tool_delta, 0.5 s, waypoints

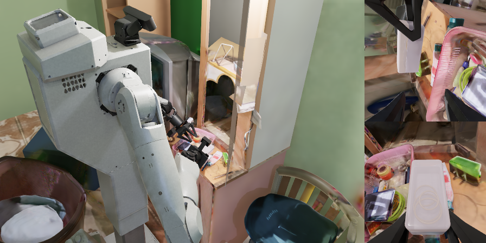R 98 1055 1257, 40 49 78, 75 31 -58, 40. L 53 1028 1357, 69 56 -45, -53 82 21, 45. Camera 1155, 0 56 83, 100 0 0

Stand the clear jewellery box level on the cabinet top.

R472561504472503476493 L511488533460510465479
